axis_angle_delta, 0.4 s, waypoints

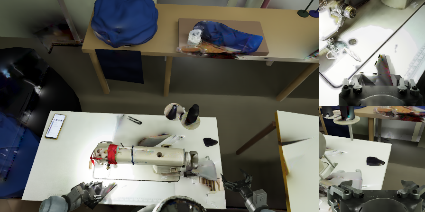R 296 -325 129, 77 23 -59, 28 -96 -1, 103. L 203 322 19, 39 -46 -80, -77 -64 0, 63. Camera 62 52 1199, 49 0 -87, 4 -100 2

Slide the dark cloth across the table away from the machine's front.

left position: 0.3 8.0 -0.4; rotation: 0.10 0.12 0.99 4.3; gripper: 5.7
